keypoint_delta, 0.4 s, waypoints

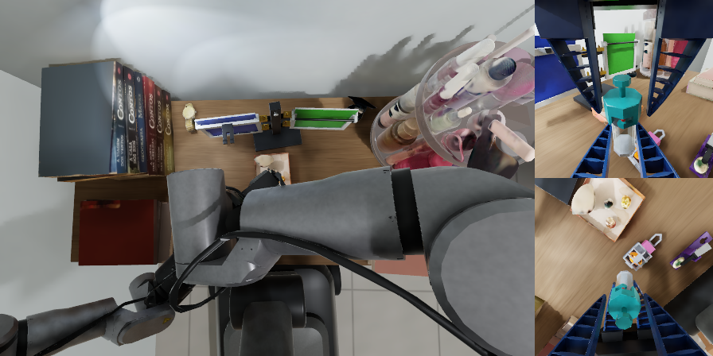R -93 571 -36, 0 100 1, 67 1 -75, 47. L -96 609 -39, 68 11 73, 73 -1 -68, 26. Camera 700, -5 100 7, 100 5 0

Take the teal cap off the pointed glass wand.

R498497501515500514488500485 L500500499480502519518502483
